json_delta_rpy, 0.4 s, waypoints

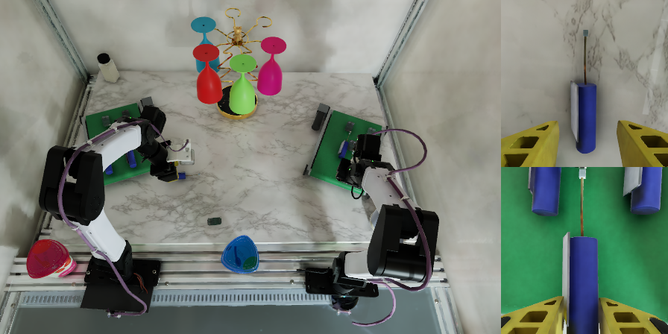R 314 -341 65, 45 -6 -89, -30 -95 -8, 22. L 304 202 56, 5 -32 -94, -98 -17 1, 40. Camera -175 -30 946, 49 0 -87, 4 -100 3

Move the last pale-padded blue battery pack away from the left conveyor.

{"right": {"position": {"x": 11.0, "y": -17.2, "z": -12.6}, "rotation": {"roll": -3.4, "pitch": -1.9, "yaw": -3.5}, "grip": 0.00}, "left": {"position": {"x": -0.1, "y": -0.3, "z": 0.1}, "rotation": {"roll": -0.1, "pitch": 0.0, "yaw": 0.0}}}
